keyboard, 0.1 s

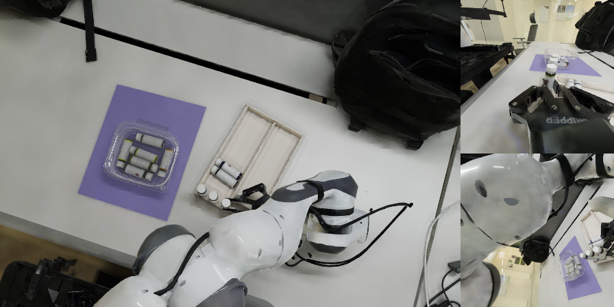R -9 1275 109, -94 29 17, 18 0 98, 22. Camera 1334, -1 98 19, 100 1 0

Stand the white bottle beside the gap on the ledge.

> x17
